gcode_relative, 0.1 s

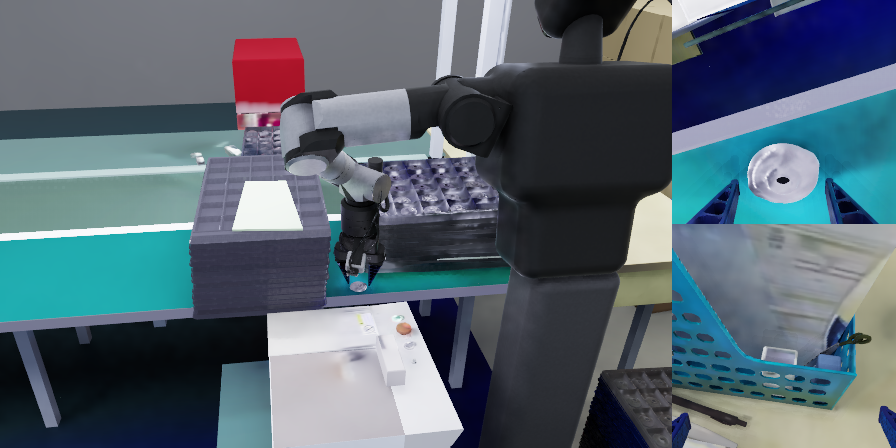R 444 -334 235, 79 19 -58, 26 -97 4, 103. L 197 355 18, 0 0 -100, 30 95 0, 50. Camera -939 559 813, 87 -11 -48, -13 -99 0

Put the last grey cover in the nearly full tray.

T2 G91 G1 X0.2 Y0.6 Z-1.4 A0.0 B0.0 C0.0 S51.2
